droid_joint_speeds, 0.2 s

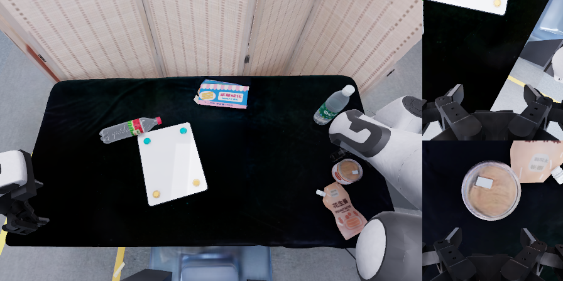R joints -1 28 -19 -117 15 143 77, 559 -455 76, 0 0 -100, -47 88 0, 85. L joints 18 -41 10 -153 7 111 37, 284 409 308, -3 -2 -100, -86 -51 3, 85. Camera 245 -6 859, 39 4 -92, 8 -100 -1

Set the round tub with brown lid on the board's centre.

[-0.06, 0.20, 0.06, 0.00, 0.12, 0.18, -0.10, 0.00, 0.00, 0.00, 0.00, 0.00, 0.00, 0.00, 0.00, 0.00]
